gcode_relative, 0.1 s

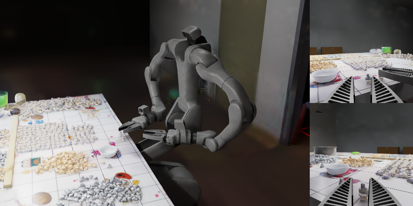R 118 -25 36, 86 51 0, 51 -86 0, 31. L 21 113 59, 89 -45 2, -45 -89 0, 32. Base. Camera 468 1606 805, -30 -89 -34, -95 31 0

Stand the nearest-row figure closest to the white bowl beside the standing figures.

T1 G91 G1 X9.5 Y2.1 Z12.8 A-0.1 B1.4 C3.7 S33.8
T2 G91 G1 X0.0 Y0.0 Z0.0 A0.0 B0.0 C0.0 S33.2
